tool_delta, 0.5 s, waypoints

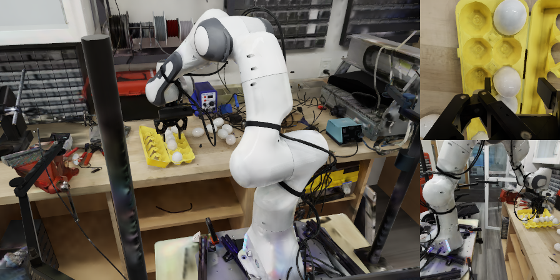R -166 686 1171, -1 100 2, -96 0 -29, 63. Camera 772, 0 51 86, 100 0 0

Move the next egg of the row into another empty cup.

R484497542501503497499
